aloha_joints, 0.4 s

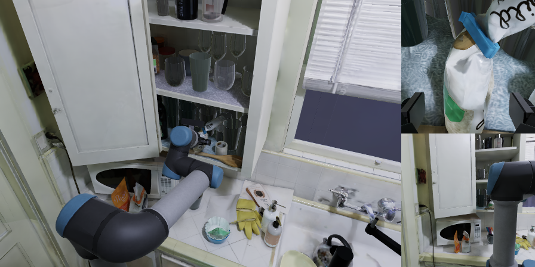R joints -225 -93 108 -155 -81 -8, 555 -305 434, 65 -42 -64, -54 -84 0, 74. Camera -410 -16 1192, 78 -24 -58, -30 -96 1
[-3.921, -1.618, 1.878, -2.697, -1.413, -0.136, 0.87]

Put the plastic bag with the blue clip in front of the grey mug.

[-3.915, -1.541, 1.860, -2.756, -1.408, -0.129, 0.86]
